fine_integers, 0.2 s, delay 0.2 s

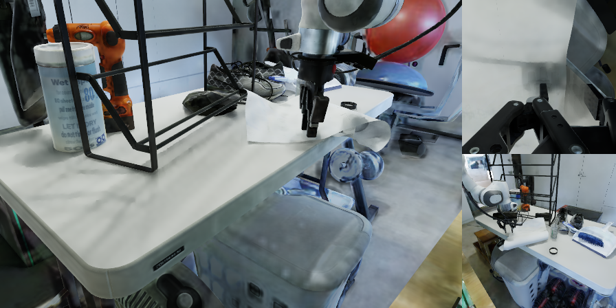R 451 64 34, 0 0 -100, -78 63 0, 45. Camera 64 648 280, 68 -60 -42, -66 -75 1
45106,6434,3408,-13501,28360,-22,4464

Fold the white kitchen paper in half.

45065,6358,1846,-13460,28394,-29,4494
